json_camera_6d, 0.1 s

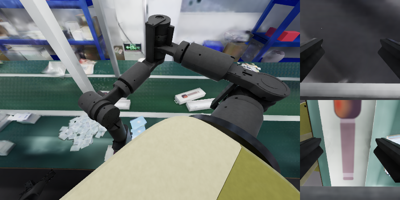R -106 263 518, 0 66 75, 1 -75 66, 75. L -654 474 627, -48 5 87, 72 -54 43, 78. Base. Head -42 49. Camera 609, 0 -66 -75
{"right": {"position": [-0.106, 0.263, 0.518], "rotation": [-1.000, -0.008, 0.002, 0.007, -0.753, 0.658], "gripper": 0.075}, "left": {"position": [-0.654, 0.474, 0.627], "rotation": [-0.492, -0.842, -0.220, 0.725, -0.536, 0.433], "gripper": 0.078}, "base": [0.000, 0.000, 0.000], "head": [-0.741, 0.850]}

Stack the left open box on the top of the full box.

{"right": {"position": [-0.111, 0.260, 0.519], "rotation": [-1.000, -0.005, 0.000, 0.004, -0.751, 0.660], "gripper": 0.078}, "left": {"position": [-0.654, 0.474, 0.627], "rotation": [-0.493, -0.842, -0.218, 0.725, -0.536, 0.433], "gripper": 0.078}, "base": [0.000, 0.000, 0.000], "head": [-0.739, 0.849]}
